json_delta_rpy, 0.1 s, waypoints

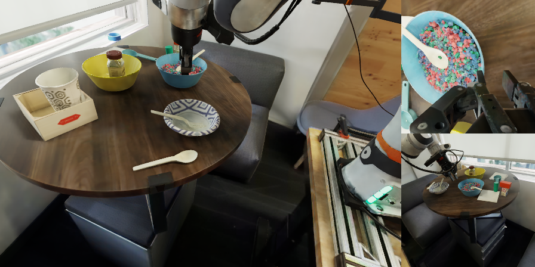R 587 -42 105, 15 -40 -90, -39 82 -43, 29. Camera 371 508 379, 19 -72 -67, -94 -34 10

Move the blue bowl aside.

{"arm": {"position": {"x": 4.6, "y": -7.5, "z": -2.8}, "rotation": {"roll": 0.7, "pitch": -1.3, "yaw": 1.0}}}
